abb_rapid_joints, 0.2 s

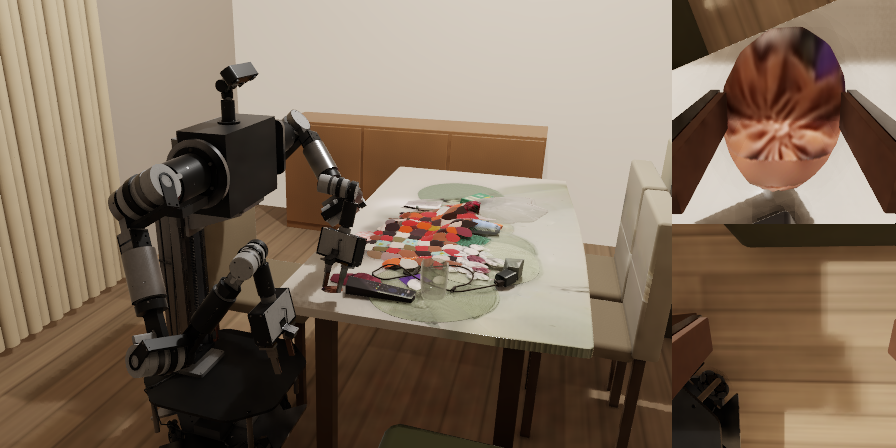R joints 122 -66 -86 -114 32 132 10, 394 -468 18, 21 2 -98, 0 -100 -2, 74. L joints -135 -117 159 -76 -45 95 25, 388 -114 58, -11 -32 -94, -94 34 0, 47. Camera 954 -1610 839, -33 88 -34, 94 35 0
T_ROB_R: MoveAbsJ [121.8,-65.6,-86.0,-113.8,31.6,132.4,10.2], vmax, fine, tool0;
T_ROB_R: g_MoveTo 74.0;
T_ROB_L: MoveAbsJ [-134.9,-116.6,158.7,-76.3,-44.8,94.8,25.2], vmax, fine, tool0;
T_ROB_L: g_MoveTo 47.3;

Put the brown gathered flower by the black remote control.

T_ROB_L: MoveAbsJ [-130.5,-116.6,158.8,-74.9,-40.8,93.3,27.7], vmax, fine, tool0;
T_ROB_L: g_MoveTo 42.5;
